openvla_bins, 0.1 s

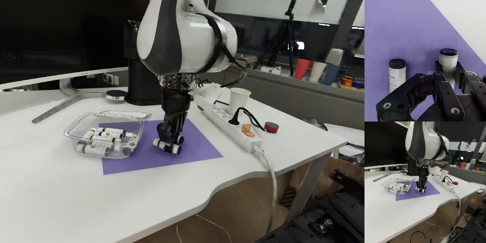R -31 67 550, -11 90 42, -38 35 -86, 22. Camera 326, 13 -90 -43

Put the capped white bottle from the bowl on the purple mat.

128 128 128 128 128 128 0
